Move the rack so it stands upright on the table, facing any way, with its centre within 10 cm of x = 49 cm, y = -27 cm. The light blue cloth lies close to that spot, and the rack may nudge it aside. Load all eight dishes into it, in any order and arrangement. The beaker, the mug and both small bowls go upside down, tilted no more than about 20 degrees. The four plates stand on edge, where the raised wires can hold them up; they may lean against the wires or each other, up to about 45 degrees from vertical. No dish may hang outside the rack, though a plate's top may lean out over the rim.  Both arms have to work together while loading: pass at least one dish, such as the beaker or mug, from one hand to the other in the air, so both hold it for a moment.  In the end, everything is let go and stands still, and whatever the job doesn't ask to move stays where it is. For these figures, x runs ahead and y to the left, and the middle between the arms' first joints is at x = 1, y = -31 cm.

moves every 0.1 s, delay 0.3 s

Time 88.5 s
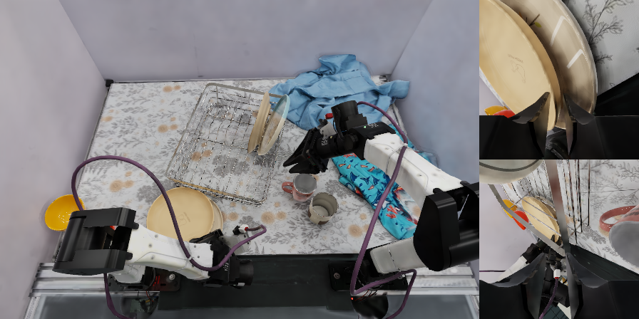C559 R529670348430568520561572466024 L464703304483575564539565435006

L498502499499500501495
L497502499
L498502499
L497502499
L497502500
L497502500
L497502499
L497502499
L497502499
L497502500
L497502500
L497502499
L497502499
L497502500
L497493493
L498484486
L499475479
L499466473
L499458472
L496453475
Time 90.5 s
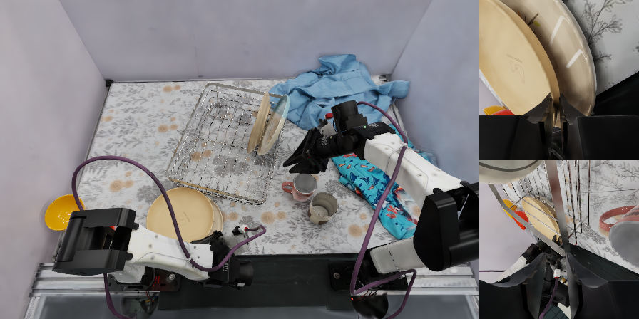C559 R529670348430568520561572466024 L464703303483575563539564434006

L492450480504500498495
L489449484504501495495
L493446487504504489495
L498444489504506483495
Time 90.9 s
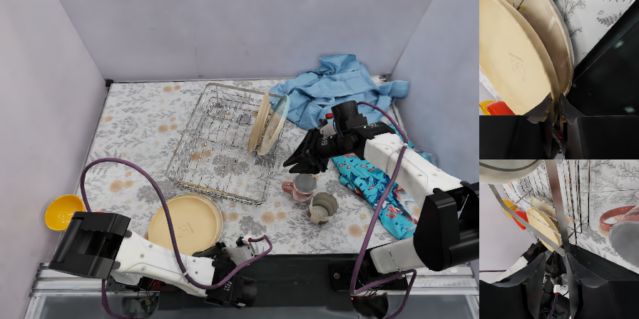C559 R529670348430568520561572466024 L467696292487579560541560431006

L507440490505507480495
L514438492506508478495
L523432497508508476495
L530428502510508474495
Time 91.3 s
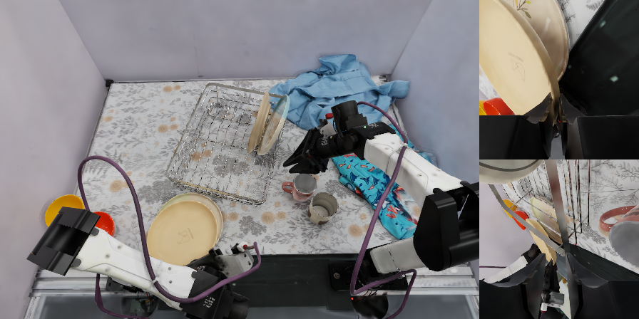C559 R529670348430568520561572466024 L469686285504581558547550428006

L536421510510508472495
L539417515510508471495
L528433517510506479495
L527432527511506478495
